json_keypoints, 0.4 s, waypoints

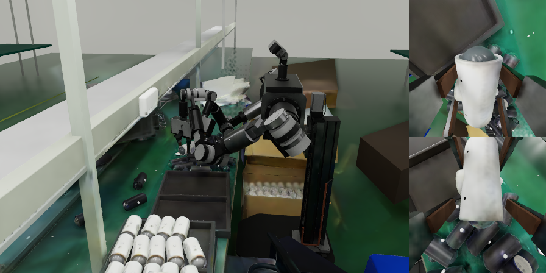R 441 4 147, 29 51 -81, 87 -50 0, 74. L 476 64 147, 0 0 -100, 87 -50 0, 52. Camera 125 1768 854, 13 -93 -34, -99 -14 0
{"right": {"points": [405.7, -56.8, 244.5, 400.3, 27.5, 147.2, 481.7, -19.6, 147.3]}, "left": {"points": [476.6, 63.2, 267.5, 507.2, 45.5, 147.3, 445.2, 81.5, 147.6]}}

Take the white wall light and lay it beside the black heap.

{"right": {"points": [405.8, -56.5, 241.9, 417.4, 18.9, 145.2, 465.1, -8.7, 145.1]}, "left": {"points": [476.4, 63.1, 267.4, 499.7, 49.7, 147.2, 452.2, 77.3, 147.5]}}
